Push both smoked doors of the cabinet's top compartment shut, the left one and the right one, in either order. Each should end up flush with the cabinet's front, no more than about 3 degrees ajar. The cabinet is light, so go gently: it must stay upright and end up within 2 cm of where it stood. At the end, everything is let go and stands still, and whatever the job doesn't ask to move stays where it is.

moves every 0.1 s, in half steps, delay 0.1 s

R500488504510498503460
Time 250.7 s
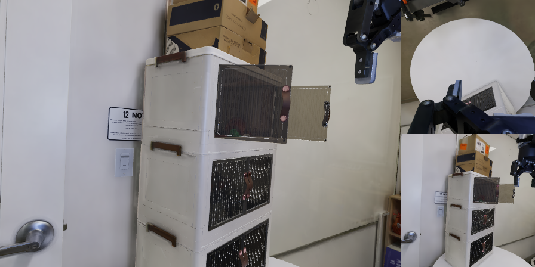C501 R564483331503600509404506473087e653410246

R498476508520496509460
R497458512536494514460
R503444515549492519460
R509438512557490522460
R513436510562490525460
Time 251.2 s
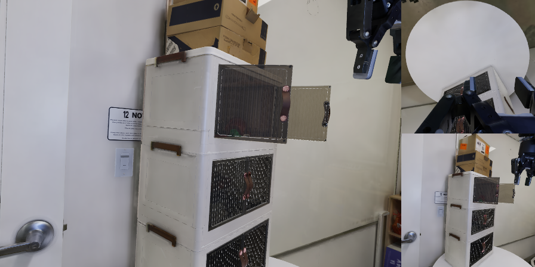C501 R561477334496597523405503470050e657413241

R516436512563492523460
R518436513563492523465
R518444513559494523475
R516450512552496522485
R516464509541498517494
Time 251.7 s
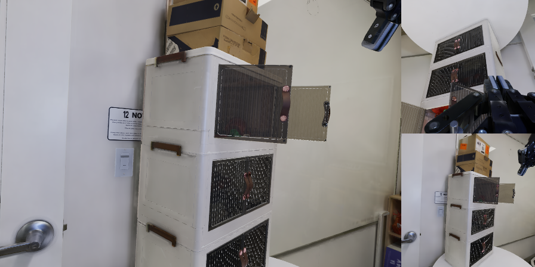C501 R560465337480582554407500464003e666424227

R515472506532498512500
R513484505521500508500
R511490504513502505500
R508496502510502503500
R505496503506502501500
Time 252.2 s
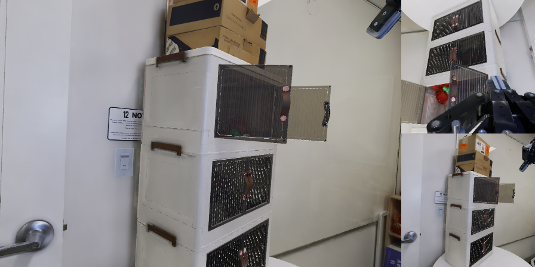C501 R561461338474572565407500463001e670431221

R505498503506502501500
R505498503506502501500
R506498501
R504498500
R504498500
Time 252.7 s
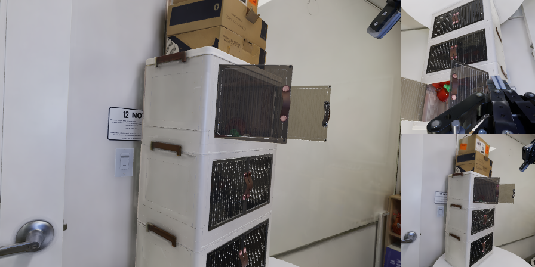C501 R562461338473570566407500463001e671432220

hold
hold
hold
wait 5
R493500528
R486502555
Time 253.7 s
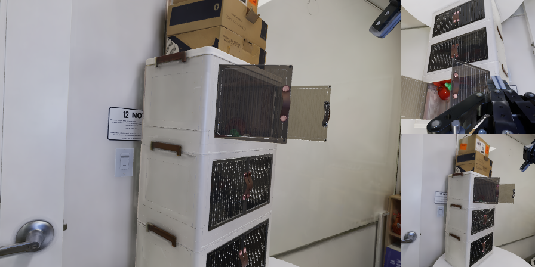C501 R562460338474569567407500463001e670432220

R477504598495494497500
R467508631491486495500
R458508658486472492500
R450508672483464490500
R446508679481458489500
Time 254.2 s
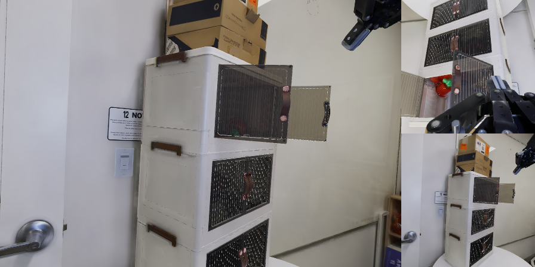C501 R561460355470569566409500458001e662422229

R441510679481454489500
R436512664484456491500
R434512651485460494500
R438510633490470494500
R443506620491478495500
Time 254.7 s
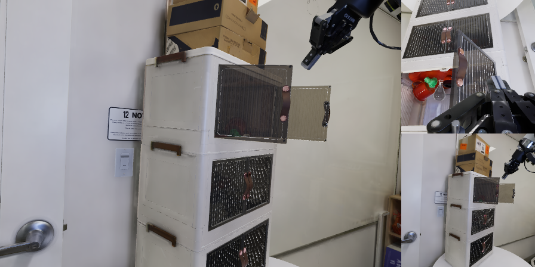C501 R556462386461575553420501440001e653406259

R450506608493486496500
R456504599495490497500
R465506595495494497500
R473506593495496497500
R480506597494496499500
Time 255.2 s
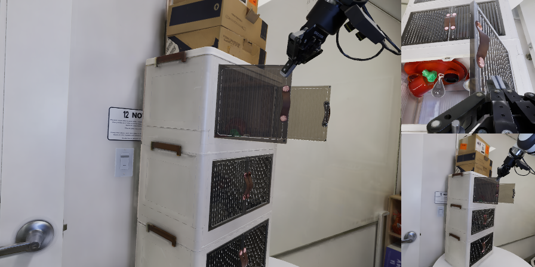C501 R553462404460576551422501437001e644403275

R484506602494496499500
R479508611495496497500
R472508618493496496500
R456508622493494496500
R443508624495494497500
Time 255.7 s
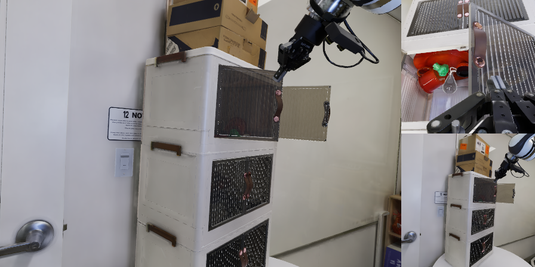C501 R553461425461576552421500439001e634405289

R437510611495494497500
R434512596496494495500
R440510574495492497500
R446508556495492497500
R455506541497492498500
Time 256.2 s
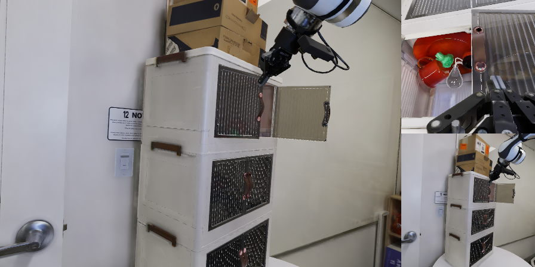C501 R546462443461576552420500440001e622411303

R459504529497492498500
R468506516497492498500
R474506505494490499500
R478508498494492499500
R480508495494492499500
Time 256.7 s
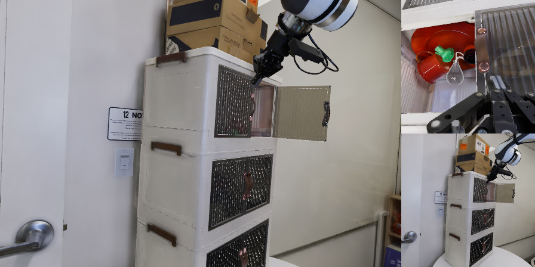C501 R543462448461576552420501440001e619414308

R480508495494492499500
R479510492494492499500
R481508496497492498500
R488506497498494499500
R491504499
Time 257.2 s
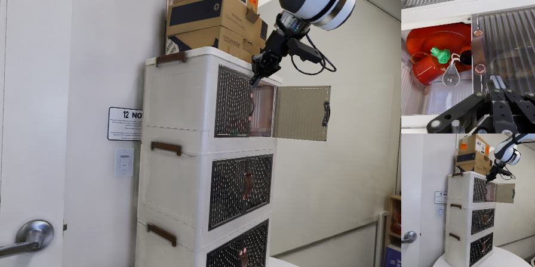C501 R541462447460577550422500438001e618414309

R496500500
R496500500
R496500500
R496500500
R496500500
R496500500
R496500500
R496500500
R496500500
R496500500
R522500487
R546500476500502500500
R597500469500506500500
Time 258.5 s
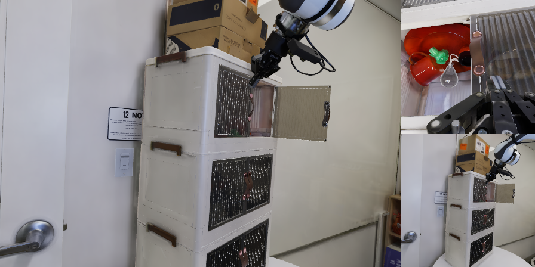C501 R541463447460578549423500437001e618414309

R646500465500508500500
R689498467500510500500
R708496469498510499500
R709498472498510499500
R703502475498510499500
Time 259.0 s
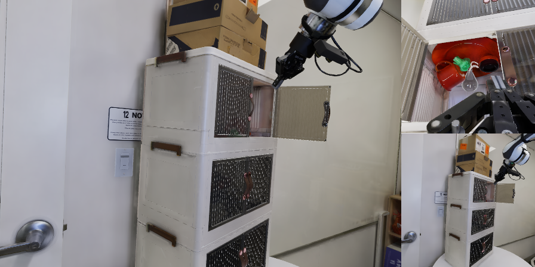C501 R564462448462577551420500441001e626410304

R693508479498510499500
R689510483498510499500
R687510490497510501500
R685508493496510500500
R682508503496510500500
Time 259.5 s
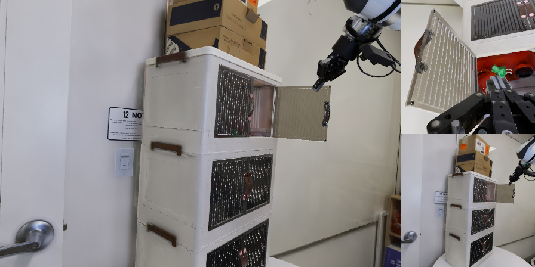C501 R598462452467577555415501447001e634408300

R678506512496508500500
R655504533496508500500
R635502554496506500500
R603504593497506501500
R581506627
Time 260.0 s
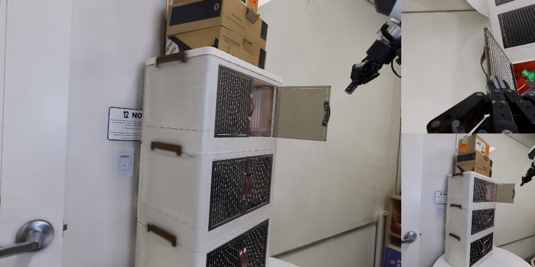C501 R627462458469577556412500452001e637409305

R552508649510502503500
R530510662521502508500
R499510639526500511500
R480504616528500512500
R458494575521500508500
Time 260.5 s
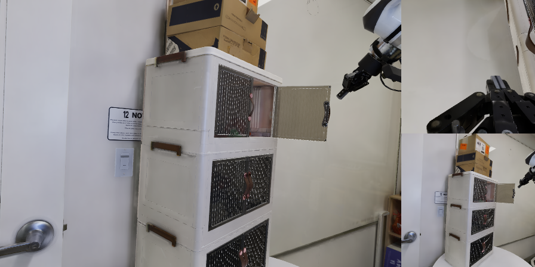C501 R631463480465570562412498452001e635420324

R445486542512498503500
R441482502502498497500
R442482473493500491500
R451488446485502486500
R454492424477502484500
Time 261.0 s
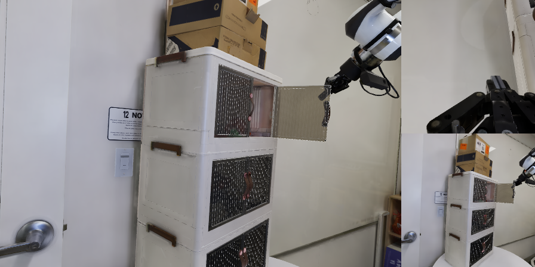C501 R617464489460565565414499448001e632425329

R463494402474502485500
R471498383471502485500
R469500368477502489500
R460502358482502492500
R446506359485500494500
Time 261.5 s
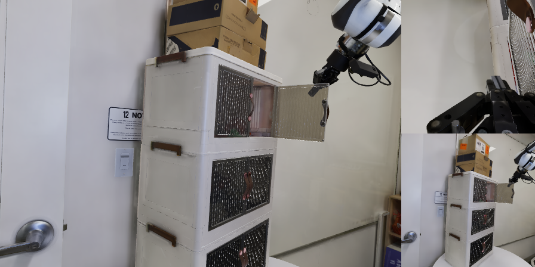C501 R603462478465574557416501446001e628420323

R434508364489500496500
R425508384492500498500
R416510397497500498500
R409510421497500498500
R404510439497500498500
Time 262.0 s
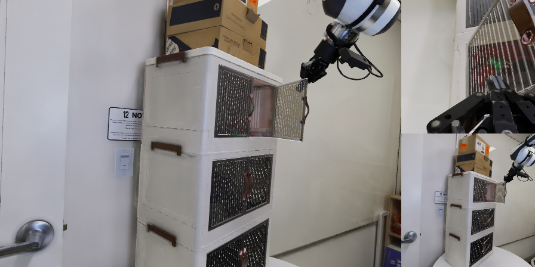C501 R583462461463577552418500442001e627413312

R405506465499500497500
R406504486499500497500
R425504509
R437502528502504497500
R459502538504506498500
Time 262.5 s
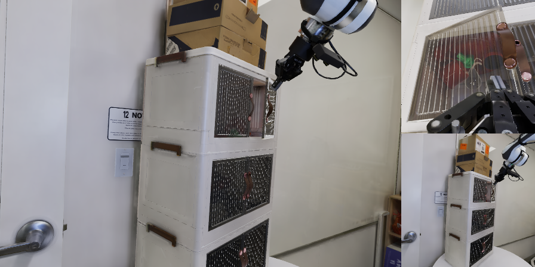C501 R562462455459577549421498438001e623414310

R472500539505506499500
R484498535505506499500
R492494530505506499500
R501494522504508500500
R510492515503508499500
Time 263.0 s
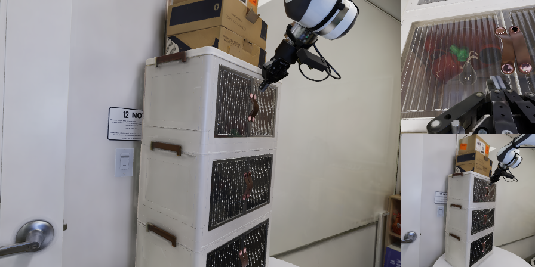C501 R552464460459576550422499437001e618418316

R511492513503508499500
R511492513503508499500
R511492513503508499500
R511492513503508499500
R511492513503508499500
R511492513503508499500
R511492513503508499500
R511492513503508499500
R511492513503508499500
R511492513503508499500
R511492513503508499500
R525492494503508499500
R536490475503508499500
R557490443503508499540
R575490407501508498540
R591492377499506497540
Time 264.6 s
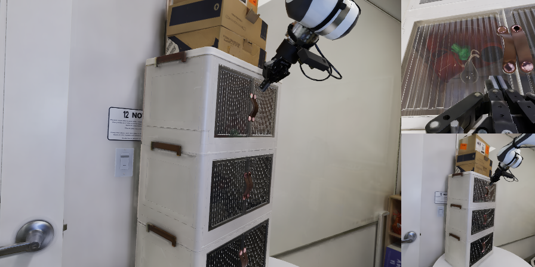C501 R554463459459575552421500438009e619417314

R599492356498504499540
R597496355498502499540
R591502361499502497540
R576506382499502497540
R561510401500500496538
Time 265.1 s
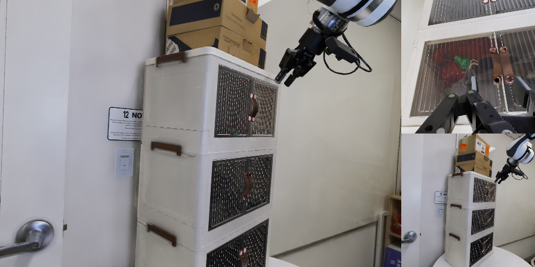C501 R564460445459575552420499439050e629408300

R544512429500502496528
R534512450502502497520
R527510465501502498510
R525510473
R524508475
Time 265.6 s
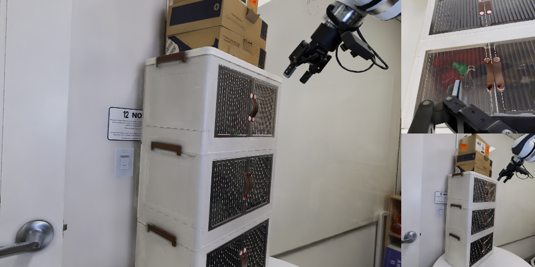C501 R569460435459575551421499439088e635405292

R523506476
R521506475
R517508480
R513508487
R506508494
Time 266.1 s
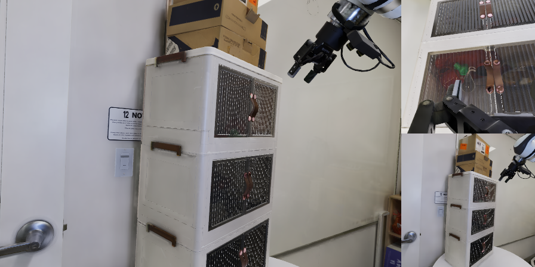C501 R572460432460575552421500439088e636405289

R501504503
R497502505
R496500507
R498500508
R498500508
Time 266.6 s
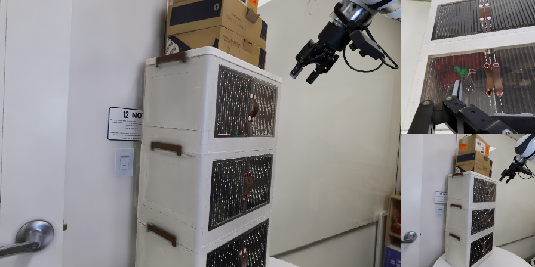C501 R572461431460575552421499439088e637404288

R498500508
R498500508
R498500508
R498500508
R498498508
R499498506
R500498504
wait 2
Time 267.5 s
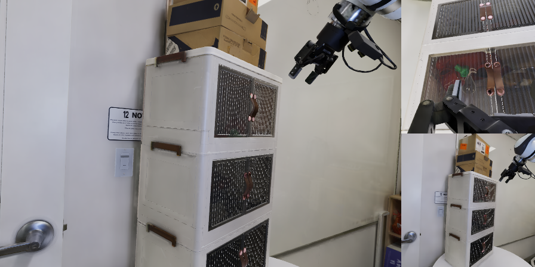C501 R572461432460575552420500440088e637405289

hold
hold
hold
hold
hold
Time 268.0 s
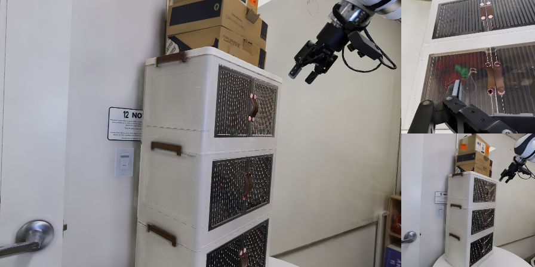C501 R572461433460575552420500440088e637405289

hold
hold
hold
hold
hold
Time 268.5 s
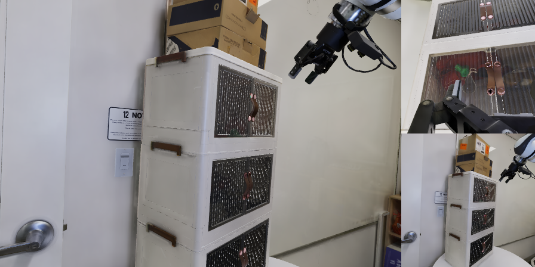C501 R572461433460575552420500440088e637405289

hold
hold
hold
hold
hold
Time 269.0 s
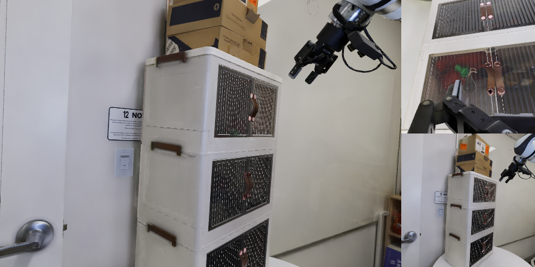C501 R572461433460575552420500440088e637405289

done
